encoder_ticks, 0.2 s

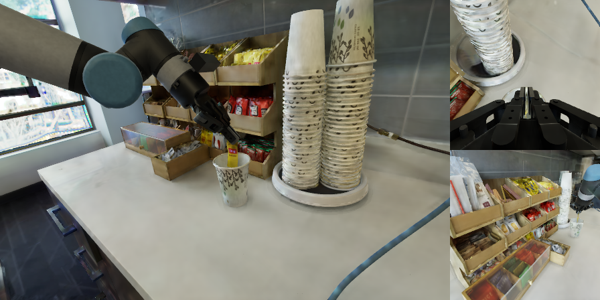R joints -203 -84 114 -151 -117 33, 547 -208 175, 24 -59 -77, -90 -43 5, 4. Camera 208 -516 327, 66 65 -38, 67 -74 -10
-262,1098,3343,332,717,2424,4

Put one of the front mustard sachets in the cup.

-262,1170,3364,290,726,2430,0
